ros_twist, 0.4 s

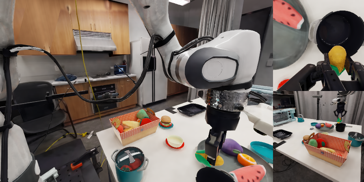R 468 -248 148, -3 0 -100, -100 -7 3, 31. Camera 120 -323 440, 60 76 -26, 78 -63 -3

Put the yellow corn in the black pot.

twist: {linear: {x: -0.027, y: -0.045, z: 0.001}, angular: {x: 0.02, y: -0.04, z: -0.01}}
gripper: {position: 0.000}
